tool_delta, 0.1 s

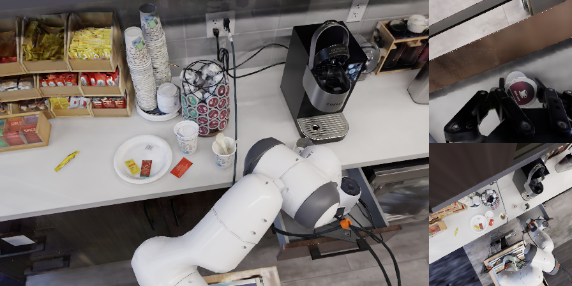R 403 1212 461, 0 100 0, -97 0 22, 45. Camera 1078, -1 81 58, 100 1 0

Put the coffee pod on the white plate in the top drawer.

R499499503500500500460
